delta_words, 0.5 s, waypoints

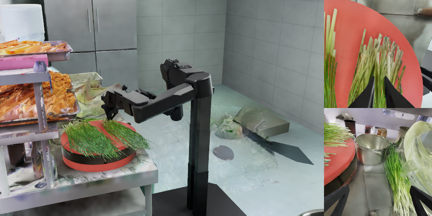R -301 726 2066, -91 30 -28, -33 -15 93, 99. L -309 735 1836, -20 94 27, 78 -2 62, 16. Base. Camera 909, 0 34 94, 100 0 0

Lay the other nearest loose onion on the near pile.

R right 0 L left 3 up 4 near 1 tipaway 0 open 2 B500500500
